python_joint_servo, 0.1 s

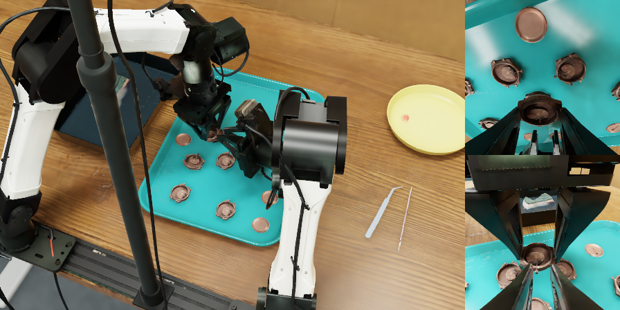R joints 14 114 33 50 -59 -25, 322 -17 71, 22 94 -25, 97 -23 -1, 14. L joints -31 118 91 -61 9 -109, 325 18 72, -6 -15 -99, 97 -24 -2, 37. Camera -343 -303 999, 55 22 -81, 38 -93 0
right.servo_j([0.245, 1.986, 0.583, 0.875, -1.026, -0.442])
right.gripper.move(0.014)
left.servo_j([-0.546, 2.066, 1.583, -1.067, 0.150, -1.909])
left.gripper.move(0.037)

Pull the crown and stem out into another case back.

right.servo_j([0.259, 1.979, 0.565, 0.882, -1.001, -0.422])
left.servo_j([-0.548, 2.057, 1.580, -1.066, 0.159, -1.904])
left.gripper.move(0.026)
